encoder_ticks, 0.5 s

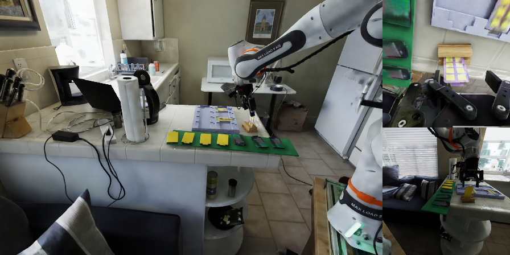R joints 2 6 -20 -115 -15 110 128, 483 -216 92, -23 -22 -95, 66 -75 2, 85. Camera 225 698 460, 50 -74 -45, -83 -56 1
2071,2114,1825,734,1873,3301,3501,85

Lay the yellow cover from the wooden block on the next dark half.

2017,1978,1760,566,2131,3489,3249,85
